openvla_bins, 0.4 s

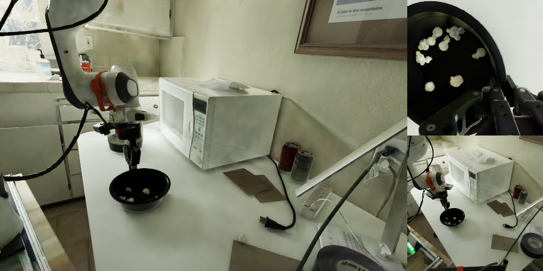R -241 124 707, 6 99 11, -56 -6 83, 11. Camera 444, 9 -93 -36

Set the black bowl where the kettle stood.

128 128 128 128 128 129 98
